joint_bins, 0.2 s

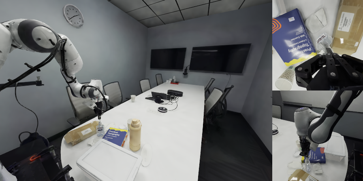R joints -1 29 12 -123 -13 151 19, 552 120 189, -1 0 -100, -1 100 0, 0. Camera 112 -557 668, 80 53 -28, 56 -83 2

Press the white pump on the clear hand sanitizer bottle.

129 130 127 128 127 130 129 0
